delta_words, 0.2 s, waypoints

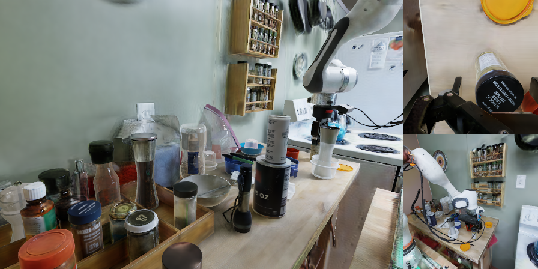R 520 232 912, -1 100 0, -70 0 -72, 84. Camera 313, 0 22 98, 100 -2 0

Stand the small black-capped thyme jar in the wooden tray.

R left 4 down 1 away 2 tipaway 0 close 41
